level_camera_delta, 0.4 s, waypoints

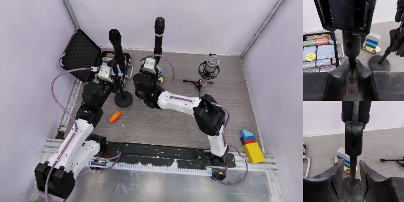R 23 683 554, 32 4 95, 95 -7 -32, 31. L -157 655 484, 36 5 93, 93 -4 -36, 11. Camera 912, 1 88 47, 100 -1 0

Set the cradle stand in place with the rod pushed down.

R500499502500499501499 L500497501502500500489
